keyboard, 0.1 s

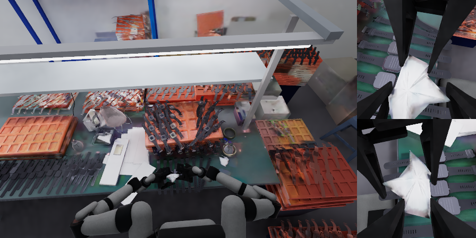R -16 1073 409, -76 64 2, 3 0 100, 30. L -51 1082 397, 82 54 19, 22 0 -97, 64. Camera 1179, -1 78 63, 100 1 0

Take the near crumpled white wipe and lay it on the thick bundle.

R> x1 L> x2
